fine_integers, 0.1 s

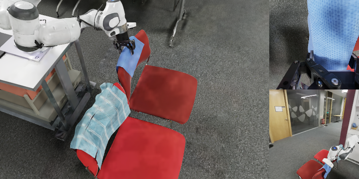R 547 141 743, 24 -9 -97, 97 5 24, 71. Camera 938 -782 1705, -21 56 -80, 94 35 0
54653,14091,74310,20061,20909,1542,7051

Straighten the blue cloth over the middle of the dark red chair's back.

54496,14063,74393,20023,20943,1593,7037
